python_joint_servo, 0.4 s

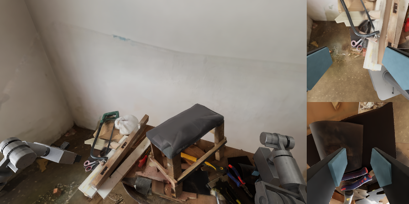R joints 142 -91 110 50 -17 -98 -94, 451 -526 64, 3 -1 -100, -98 19 -3, 40. L joints -104 -72 115 -115 -17 90 -15, 493 391 182, 48 -16 -87, -30 -95 1, 82. Torso joints 238. Base. Camera 64 2 793, 82 -1 -57, 0 -100 1
right.servo_j([2.483, -1.592, 1.916, 0.870, -0.288, -1.710, -1.633])
right.gripper.move(0.040)
left.servo_j([-1.821, -1.257, 2.009, -2.013, -0.304, 1.565, -0.267])
left.gripper.move(0.082)
torso.move(0.238)
base.move(0.000, 0.000, 0.000)

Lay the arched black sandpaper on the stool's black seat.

right.servo_j([2.471, -1.585, 1.925, 0.778, -0.285, -1.604, -1.622])
